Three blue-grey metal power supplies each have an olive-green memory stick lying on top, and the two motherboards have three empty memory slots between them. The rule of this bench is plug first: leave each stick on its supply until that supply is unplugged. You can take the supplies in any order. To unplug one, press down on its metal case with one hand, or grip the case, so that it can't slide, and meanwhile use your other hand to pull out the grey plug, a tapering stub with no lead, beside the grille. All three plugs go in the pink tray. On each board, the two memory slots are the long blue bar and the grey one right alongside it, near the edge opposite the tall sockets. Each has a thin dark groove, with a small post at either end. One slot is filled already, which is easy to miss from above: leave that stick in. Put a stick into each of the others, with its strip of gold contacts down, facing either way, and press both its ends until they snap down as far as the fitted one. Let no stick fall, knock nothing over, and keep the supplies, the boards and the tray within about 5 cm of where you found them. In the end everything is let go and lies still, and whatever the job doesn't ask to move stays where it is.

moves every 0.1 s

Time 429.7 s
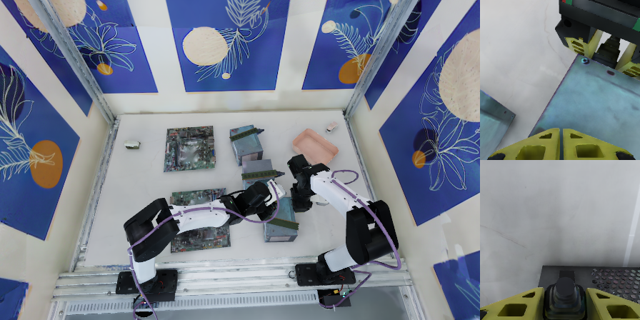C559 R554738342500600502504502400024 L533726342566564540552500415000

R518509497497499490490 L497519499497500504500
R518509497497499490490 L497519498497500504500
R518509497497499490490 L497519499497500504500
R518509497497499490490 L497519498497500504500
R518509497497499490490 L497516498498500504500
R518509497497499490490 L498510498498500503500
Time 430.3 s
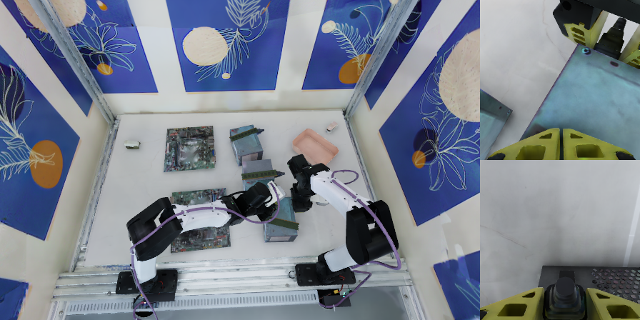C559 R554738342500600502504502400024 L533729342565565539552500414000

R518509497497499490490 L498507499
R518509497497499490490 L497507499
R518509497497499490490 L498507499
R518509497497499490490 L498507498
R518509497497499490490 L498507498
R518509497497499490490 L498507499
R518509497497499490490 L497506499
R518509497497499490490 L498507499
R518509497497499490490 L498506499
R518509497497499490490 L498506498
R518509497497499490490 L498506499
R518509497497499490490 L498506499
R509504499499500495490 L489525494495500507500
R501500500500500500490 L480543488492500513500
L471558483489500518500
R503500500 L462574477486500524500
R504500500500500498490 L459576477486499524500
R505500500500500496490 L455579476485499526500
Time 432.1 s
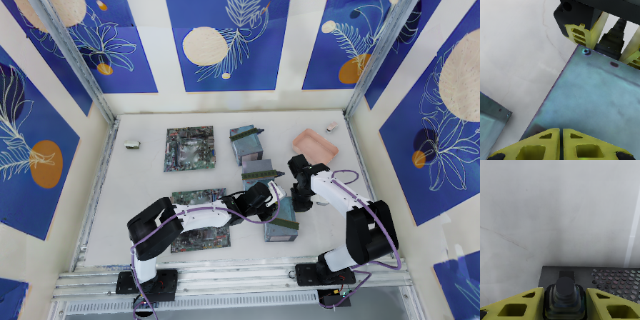C559 R555738343501600503503503400024 L533729342565565540552500414000

R506501500500500494490 L453580477485499527500
R507501500500500493490 L451581477485498528500
R509501500500500491490 L451580477485498527500
R511501500500500489490 L450579477485498528500
R512502500500500488490 L450579477485498528500
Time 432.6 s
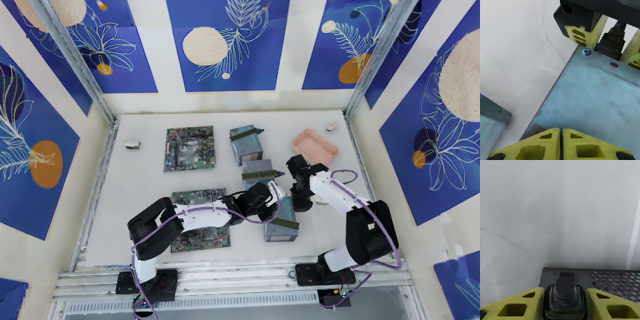C559 R555737343504600503504503400024 L533729342565564540552500414000

R514502500500500486490 L450580476485498528500
R515502500500500485490 L450580476485498528500
R514502500499501487490 L449581476485498529500
R512500500499501491490 L450581475485499528500
R512498500499501493490 L451580474484499528500
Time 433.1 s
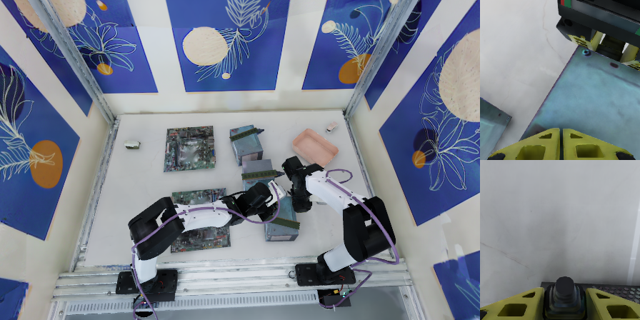C559 R557739343514599504504503400024 L534729343566563540552500414000

R512497500500501494490 L462563479487499522500
R512497500499501494490 L474545484490500516500
R513498500499501495490 L484522491495500509500
R513498500499501495490 L496499497499500502500
R512498499499500495490 L496488497500500500500
R512498499499500495490 L496478498501500498500
R512498499499500495490 L495480498
R512498499499500495490 L495480498
R512498499499500495490 L495480497
R511498499499500495490 L495480497
R509498498499499495490 L495480497
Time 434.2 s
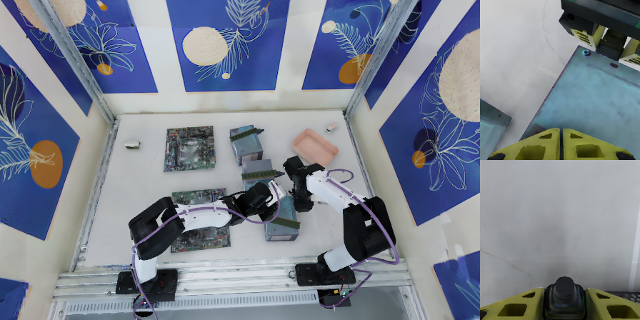C559 R559739343516599504503504400024 L534729343566563540552500414000

R506498499499499497490 L495480497
R503498499 L497481498
L500481500502500497500
L503481502503500495500
R499499501 L506481504503499494500
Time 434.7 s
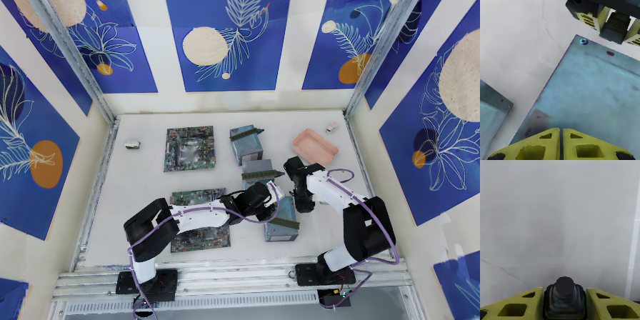C559 R561738342519598503504502400024 L531728341564567539552500414000

R499499502 L506484504503500495500
R498499502 L506489504503500495500
R498499502 L506492504502500496500
R499499502 L506492503502500496500
R499499502 L505494503502500497500
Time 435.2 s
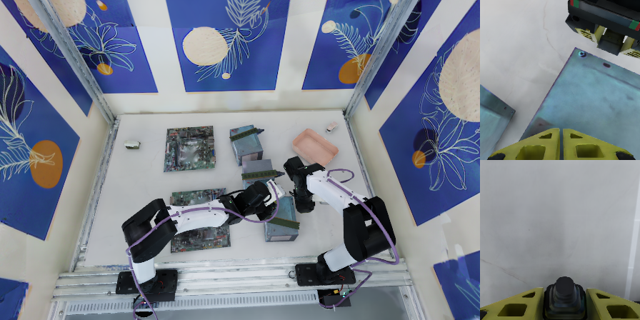C559 R561738342519598503504502400024 L532725341566564540552500414000

R499499502 L503495502
R499499502 L502497501
hold
hold
hold
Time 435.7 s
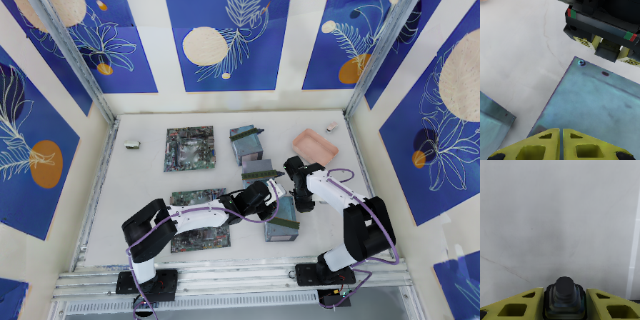C559 R561738343519598504504503400024 L533724342567563540552500414000

hold
R499485500 L500487500
R500469501 L499473501
R505456513503490498490 L498456508497496500500
R512450521506481497490 L497444515494493499500
R519457535507474493490 L489446525489486499500
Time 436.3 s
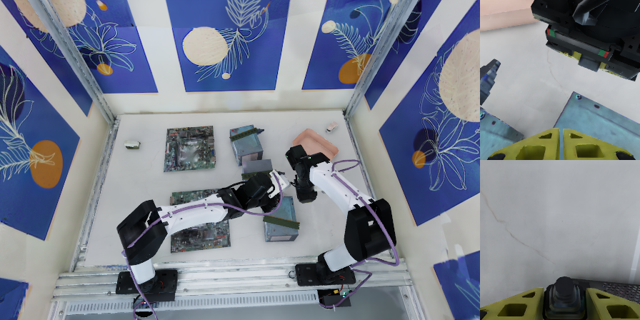C559 R561726350519598509513507401024 L536708345569559542553498416000

R522463547509470490490 L477456533484481501500
R521474558508469488490 L465472536479476502500
R520486564507470486490 L459481537475474501500
R519496571506472486490 L453500538472470500500
R519498576508474486490 L450513540470467498500
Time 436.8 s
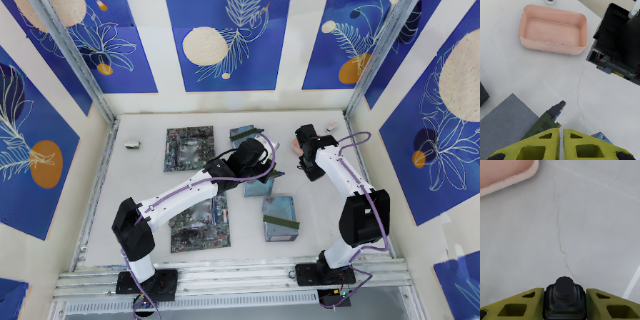C559 R569719370525595521545508411024 L525688362561560552574478437000

R520499580510477487490 L452537538470467498500
R520502581510479487490 L456553536471468498500
R522507580510481487490 L469566527474475501500
R523511580510483487490 L480574519477482504500
R525515577510484487490 L488567508482489506500
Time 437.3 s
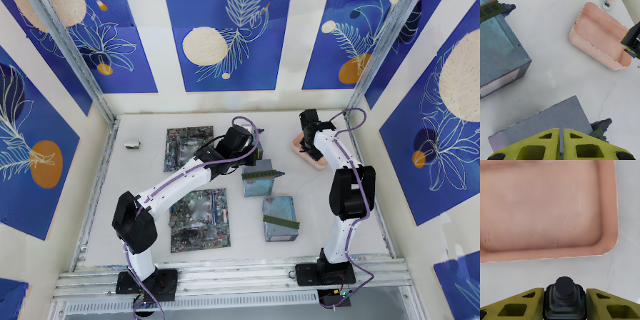C559 R577725396531590530565503424024 L513695375550567555587461469000

R527517577510485487490 L492555501486494506500
R526522569509487487490 L493540500490496505500
R524525563509489488490 L494533501491497505500
R517527547509492491490 L494533501492497505500
R511527536509494494490 L494533501492497505500
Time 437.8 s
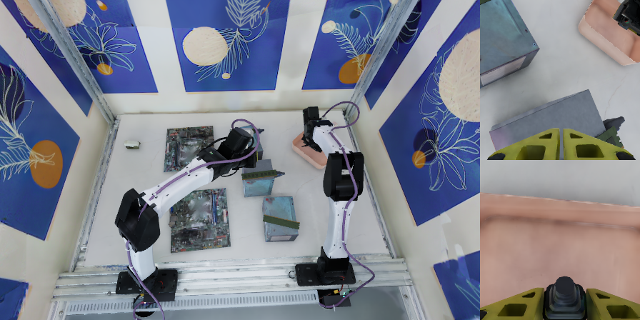C559 R585739414536586535575495434024 L512700375548570553588460474000

R506525527510496496490 L494530500493498505500
R503528521510498497490 L494523499494499505500
R502524515508499497490 L495513498496499503500
R502517513507500498490 L497505498
R502507513507500498490
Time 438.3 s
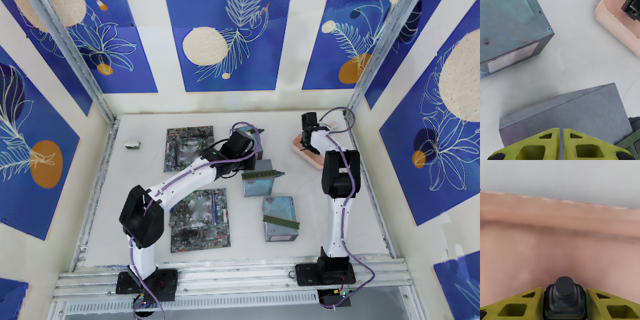C559 R586747417536585538577496436024 L511707375544575550590462477000

R501501512507500498490
R502501511506501498490
R502502509506501499490
R501502509505500499490
R500503507504500499490
